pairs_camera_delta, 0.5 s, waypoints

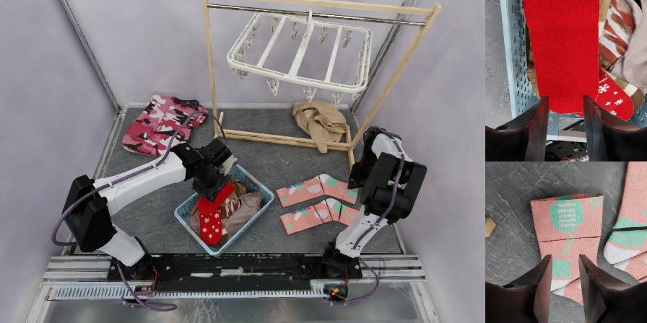R 412 84 959, 17 66 73, -42 72 -55, 26. L -109 113 844, 15 36 92, 80 50 -33, 32. Camera 891, 2 -57 -82

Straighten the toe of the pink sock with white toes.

R: position x=-5 y=+15 z=+18 rotation rx=+0.0 ry=-1.7 rz=-2.3 grip=-1 | L: position x=+0 y=+0 z=+0 grip=-1
